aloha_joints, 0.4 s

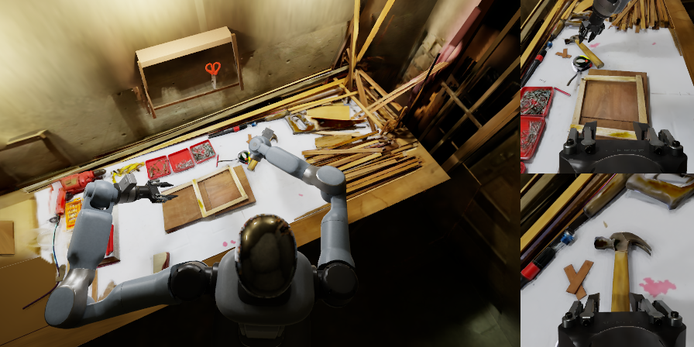R joints -159 -85 112 55 146 0 58, 726 33 59, 55 1 -83, -37 -89 -25, 41. L joints 131 -16 -105 -103 -43 20 70, 381 388 228, 39 -60 -70, -86 -50 -5, 52. Camera -126 6 1345, 48 2 -88, 4 -100 0
[2.291, -0.276, -1.832, -1.790, -0.753, 0.343, 1.220, 0.51, -2.773, -1.484, 1.948, 0.954, 2.549, -0.004, 1.009, 0.40]

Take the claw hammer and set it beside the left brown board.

[2.291, -0.276, -1.832, -1.790, -0.753, 0.343, 1.220, 0.51, -2.828, -1.579, 1.929, 0.730, 2.538, -0.032, 0.943, 0.32]
